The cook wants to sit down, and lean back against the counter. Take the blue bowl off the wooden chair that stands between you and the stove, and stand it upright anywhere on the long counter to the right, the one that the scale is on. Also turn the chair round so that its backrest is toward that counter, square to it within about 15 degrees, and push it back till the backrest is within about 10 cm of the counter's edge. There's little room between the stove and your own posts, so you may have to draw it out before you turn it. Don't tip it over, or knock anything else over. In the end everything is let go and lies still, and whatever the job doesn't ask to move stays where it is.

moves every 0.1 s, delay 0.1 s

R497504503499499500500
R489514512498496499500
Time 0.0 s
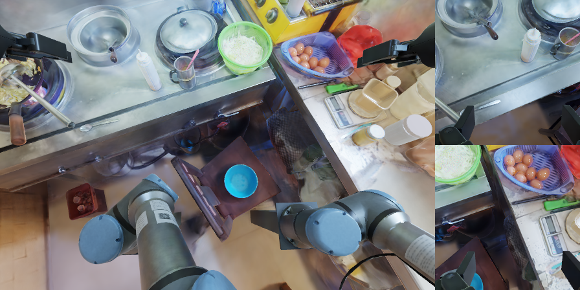C571 R594587330500588547600499502088 L412583326498586551600502500088

R477530525496492498500
R463549536494487497500
R452567542491483497500
R443585542489479497500
R437601537488477497500
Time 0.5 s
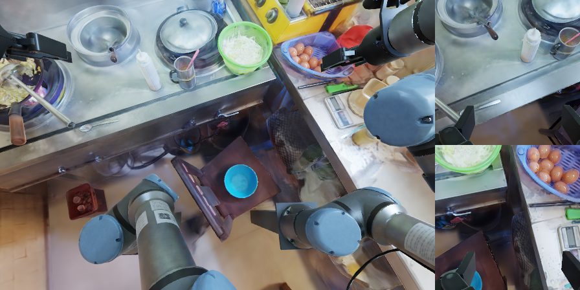C571 R580606343495592539598497520088 L412583326498586551600502500088

R434615528487474496500
R434625514487473496500
R438633498486471497500
R445636481486471498500
R454634465485470498500
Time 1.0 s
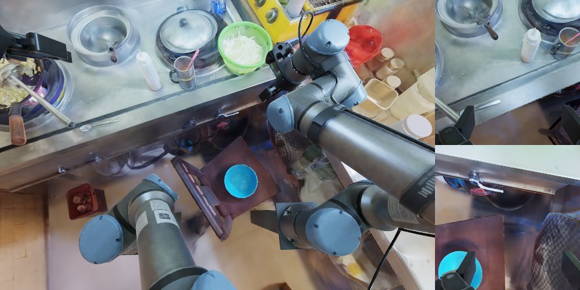C571 R552659351489598516582500558088 L412583326498586551600502500088

R464627451486471498500
R475616440486472499500
R487603434487475500500
R496588432487477500500
R503573433489479500500
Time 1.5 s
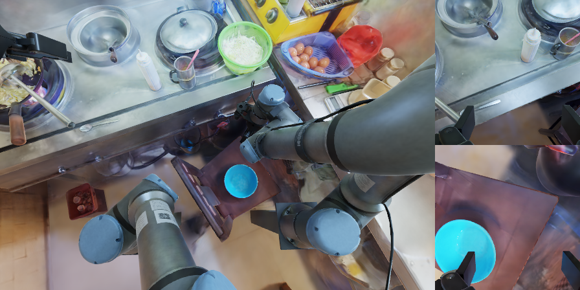C571 R539712327489599490550515585088 L412583326498586551600502500088

R507557439490482501500
R509543449492485501500
R509530461494489501500
R506517476496493500500
R503507489498498500500
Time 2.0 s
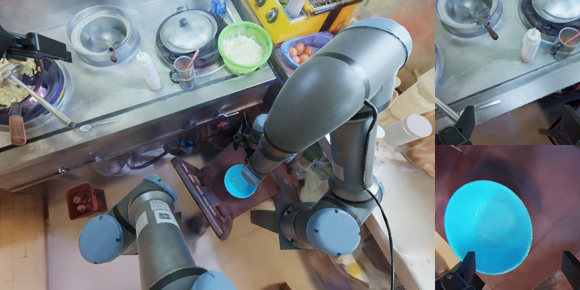C571 R541734304492596475528527592088 L412583326498586551600502500088

R501502498
hold
hold
hold
hold
R500506501500500500461
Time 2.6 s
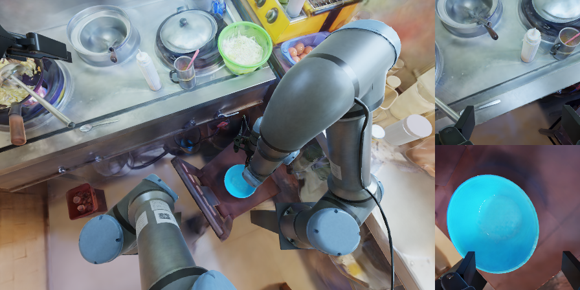C571 R542735302492596473527528592088 L412583326498586551600502500088

R501511502500500500461
R501515504500500500463
R502515505500500500479
R502515505500500500494
R502516504
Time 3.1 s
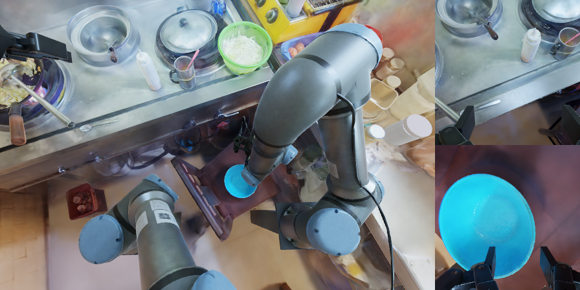C571 R542740303492596473527528592049 L412583326498586551600502500088

R502515504
R501516505
R502515505
R501515504
R502515503
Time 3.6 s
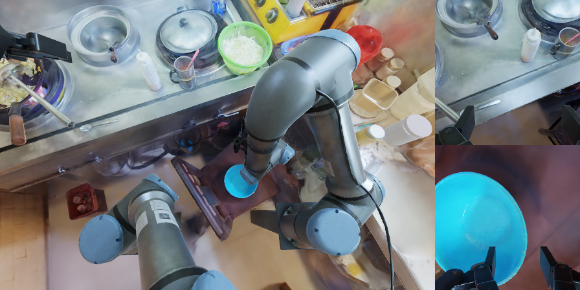C571 R543747305492596473527528592049 L412583326498586551600502500088

R501515503
R501515502
R500514500
R500509499
R499508499
